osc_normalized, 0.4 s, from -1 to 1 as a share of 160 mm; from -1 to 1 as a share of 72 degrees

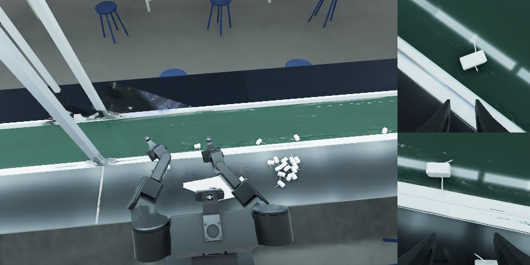R 504 -55 73, 56 12 -82, 20 -98 -1, 61. L 551 278 69, 45 34 -83, 60 -80 -1, 26. Camera -150 38 1263, 56 -3 -82, -9 -100 -3

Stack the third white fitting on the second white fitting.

[0.074, 0.059, 0.017, 0.000, 0.002, 0.012, -0.22, 0.061, 0.006, 0.018, -0.002, 0.003, 0.040, -0.20]
